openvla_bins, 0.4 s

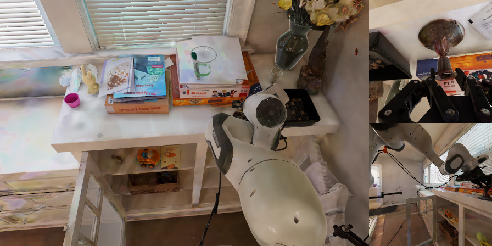R 240 -66 880, 12 -12 98, -98 -14 10, 41. Camera 1135, 1 -60 -80

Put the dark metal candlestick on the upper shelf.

142 128 96 128 128 128 3
